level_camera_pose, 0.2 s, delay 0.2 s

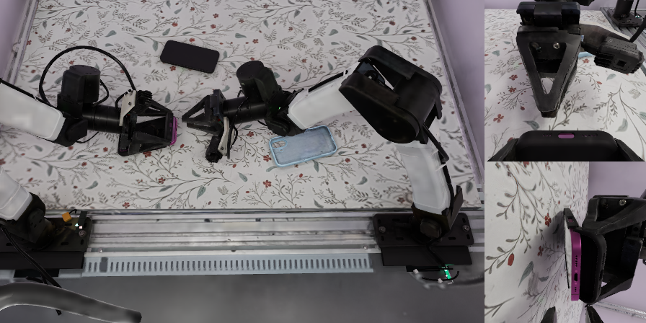R -103 733 436, -95 32 -4, -32 -95 -1, 22. L -156 727 416, 95 31 3, 3 -1 -100, 75. Camera 798, 2 91 42, 100 -2 0
R474683359405532496468405499022 L461682354595531503503499400075

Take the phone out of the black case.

R472684360405532496468405499021 L461682354595531503503499400060
